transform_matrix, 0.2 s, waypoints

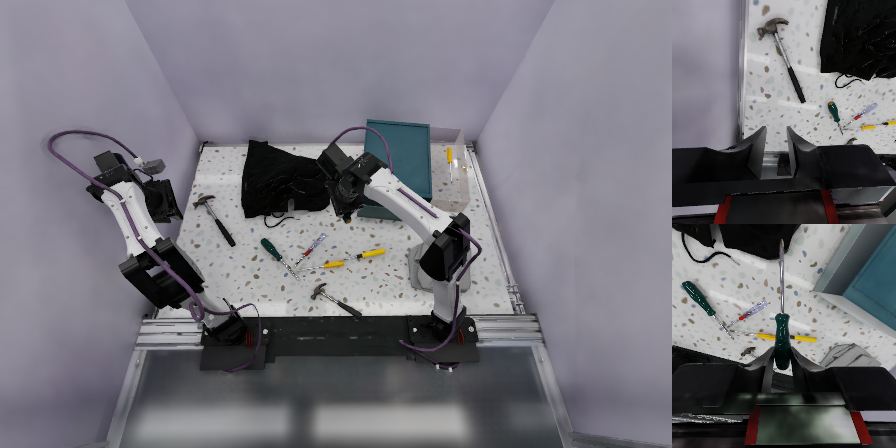R 303 -17 192, 34 14 -93, 34 -94 -1, 26. L 287 475 203, 42 -2 -91, 19 -98 11, 30. Camera -173 12 964, 49 0 -87, -1 -100 0
right matrix: 0.874 0.344 0.343 0.303 0.316 -0.939 0.135 -0.017 0.369 -0.010 -0.929 0.192; gripper: 0.026
left matrix: 0.888 0.189 0.420 0.287 0.217 -0.976 -0.019 0.475 0.406 0.108 -0.907 0.203; gripper: 0.030

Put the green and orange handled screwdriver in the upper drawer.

right matrix: 0.880 0.324 0.347 0.311 0.298 -0.946 0.127 -0.055 0.369 -0.008 -0.929 0.217; gripper: 0.000
left matrix: 0.887 0.189 0.421 0.287 0.217 -0.976 -0.019 0.475 0.407 0.108 -0.907 0.203
